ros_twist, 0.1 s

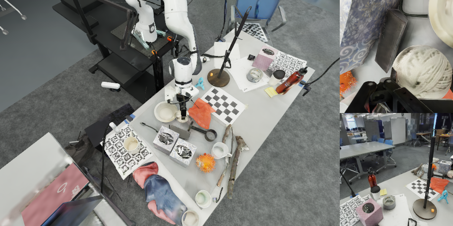R 662 -397 110, 29 -30 -91, -62 66 -42, 72. Camera 896 -793 1028, -29 35 -89, 76 64 0

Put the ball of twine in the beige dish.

twist: {linear: {x: 0.000, y: 0.000, z: 0.000}, angular: {x: 0.00, y: 0.00, z: 0.00}}
gripper: {position: 0.032}
